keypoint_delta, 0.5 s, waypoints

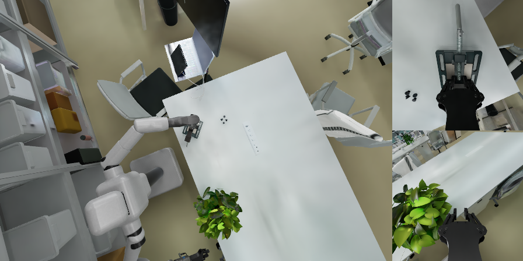R 71 1074 -697, 84 54 -3, -19 24 -95, 24. L -28 1263 153, -3 100 -3, -95 -2 33, 28. Camera 1332, 0 100 10, 100 0 0

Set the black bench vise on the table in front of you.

R500500500501499504499501495 L503491499532502489480500507
